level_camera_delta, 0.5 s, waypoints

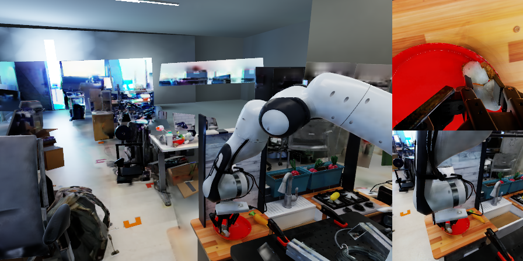R 126 689 882, 1 100 0, -99 1 -17, 29. Camera 691, 0 24 97, 100 0 0

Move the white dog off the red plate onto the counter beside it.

R470465488506474486471
